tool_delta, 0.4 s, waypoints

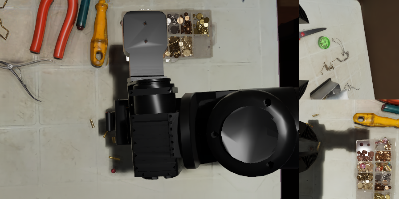R 46 677 -29, -1 100 0, 100 1 6, 18. L -341 572 161, 21 58 79, 96 2 -27, 94. Camera 727, 9 100 -1, 100 -9 0

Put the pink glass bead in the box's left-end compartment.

R475504509499500499501
